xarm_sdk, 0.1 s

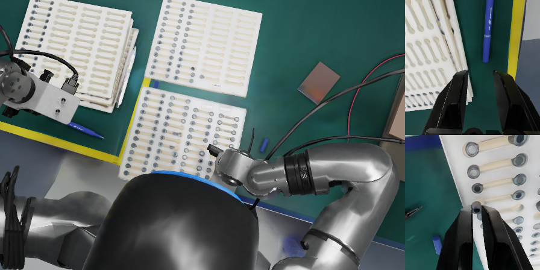R 157 -38 18, 6 -1 -100, 17 99 0, 8. L 165 338 107, 0 10 -100, -99 11 1, 24. Camera 100 5 688, 16 5 -99, 28 -96 0
right.set_servo_cartesian([156.7, -38.3, 18.4, 179.8, 3.2, 170.1])
right.set_gripper_position(84)
left.set_servo_cartesian([165.4, 337.6, 107.2, 179.6, 5.5, -96.5])
left.set_gripper_position(245)

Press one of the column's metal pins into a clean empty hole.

right.set_servo_cartesian([158.7, -34.8, 29.5, 180.4, 3.3, 170.7])
right.set_gripper_position(0)
left.set_servo_cartesian([165.3, 337.6, 107.1, 179.6, 5.4, -96.6])
